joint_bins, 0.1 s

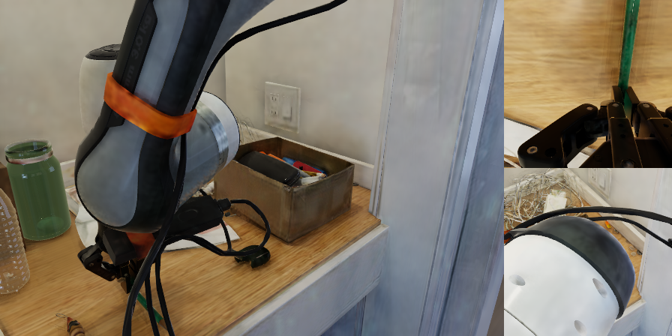R joints 26 35 -12 -120 1 165 25, 609 136 32, 19 -2 -98, 13 99 0, 9. Camera 141 387 424, 62 -69 -39, -74 -67 0

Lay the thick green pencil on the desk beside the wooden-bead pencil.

128 129 128 129 128 129 128 0
